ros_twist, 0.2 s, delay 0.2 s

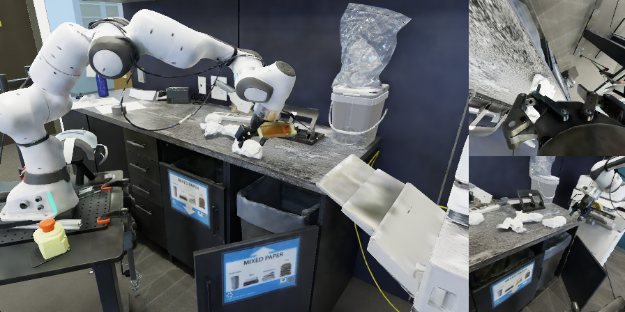R 681 -9 78, -14 47 -87, -98 -17 7, 88. Camera 315 -1036 493, 26 88 -39, 96 -28 0

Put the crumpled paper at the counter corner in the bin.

twist: {linear: {x: 0.027, y: 0.033, z: 0.019}, angular: {x: -0.15, y: -0.09, z: 0.17}}
gripper: {position: 0.087}
